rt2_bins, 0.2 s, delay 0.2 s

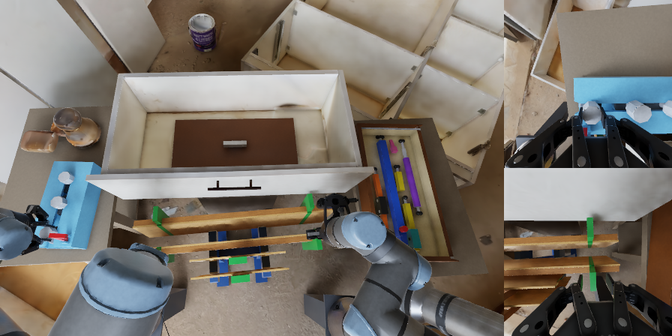R 266 -231 641, 10 1 -99, 13 -99 0, 52. L 228 617 654, 0 0 -100, 100 1 0, 38. Camera 148 6 1476, 37 -1 -93, 4 -100 2

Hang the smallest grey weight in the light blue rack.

0 128 128 128 128 128 128 104 131 128 127 128 128 128 255
